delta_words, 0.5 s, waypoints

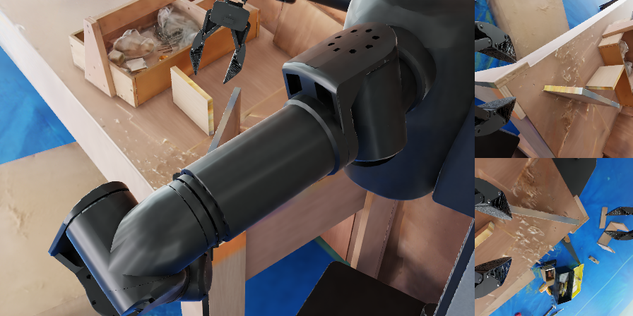R -59 833 1101, -31 82 -47, -95 -27 14, 60. L -83 945 763, -1 65 76, 100 0 2, 55. Camera 1037, 0 70 71, 100 0 0

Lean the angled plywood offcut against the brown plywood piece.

R right 33 down 39 near 42 tipnear 12 cw 4 tipright 14 open 1 L right 0 tipaway 0 open 1
